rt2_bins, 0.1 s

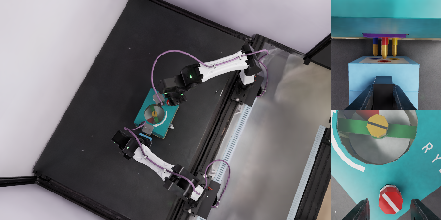R 307 -19 175, 21 28 -94, 80 -60 0, 35. L 345 191 76, 1 -34 -94, -100 -2 0, 14. Camera 192 275 1369, 9 -20 -98, -90 -43 0

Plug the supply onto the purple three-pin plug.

0 128 128 128 128 128 128 153 128 127 128 128 128 128 255
